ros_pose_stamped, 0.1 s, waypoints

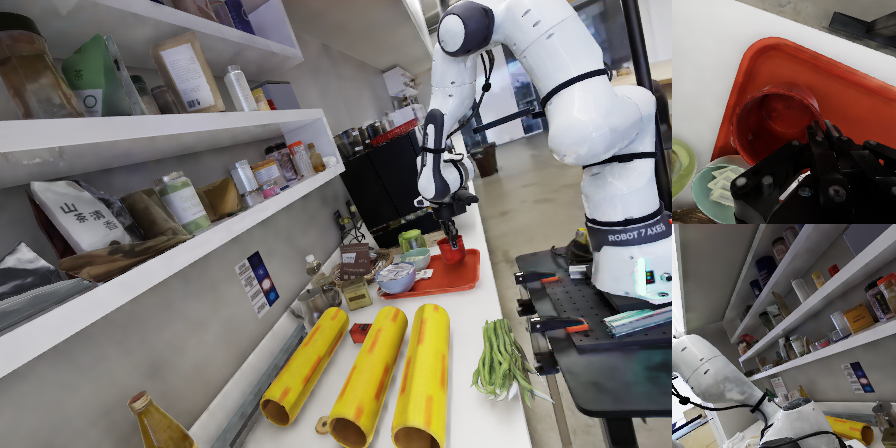R 362 -349 95, 4 -8 -100, -30 95 -9, 6. Camera 239 763 543, 41 -89 -20, -87 -32 -37
pose: {position: {x: 0.3624, y: -0.3492, z: 0.0952}, orientation: {x: -0.155, y: 0.987, z: -0.042, w: 0.015}}
gripper: {position: 0.0064}

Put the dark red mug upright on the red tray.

pose: {position: {x: 0.3663, y: -0.3562, z: 0.0809}, orientation: {x: -0.155, y: 0.986, z: -0.055, w: 0.030}}
gripper: {position: 0.0000}
